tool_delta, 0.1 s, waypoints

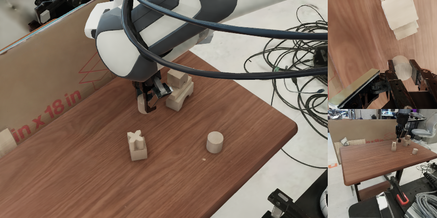R -34 704 592, 1 100 1, 54 0 -84, 28. Camera 751, 0 78 63, 100 0 0

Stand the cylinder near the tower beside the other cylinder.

R512581489500500515472
